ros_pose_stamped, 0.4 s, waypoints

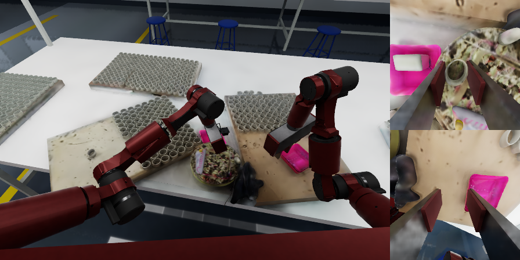R 459 -329 131, 6 -12 -99, 45 -88 14, 35. L 545 -127 71, 6 -34 -94, -98 -19 0, 28. Base. Head -3 48. Camera 94 -3 673, 67 -4 -75, -5 -100 0
right_pose: {position: {x: 0.4589, y: -0.3289, z: 0.1311}, orientation: {x: 0.970, y: 0.233, z: 0.016, w: 0.068}}
right_gripper: {position: 0.0355}
left_pose: {position: {x: 0.5451, y: -0.1266, z: 0.0707}, orientation: {x: 0.759, y: -0.626, z: 0.134, w: 0.113}}
left_gripper: {position: 0.0282}
base: {forward: 0.0000, left: 0.0000, turn_left: 0.000}
head: {pan: -0.053, tilt: 0.838}

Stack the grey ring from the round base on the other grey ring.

right_pose: {position: {x: 0.4590, y: -0.3287, z: 0.1312}, orientation: {x: 0.970, y: 0.232, z: 0.016, w: 0.068}}
right_gripper: {position: 0.0353}
left_pose: {position: {x: 0.5467, y: -0.1139, z: 0.1162}, orientation: {x: 0.805, y: -0.566, z: 0.146, w: 0.101}}
left_gripper: {position: 0.0169}
head: {pan: -0.051, tilt: 0.836}
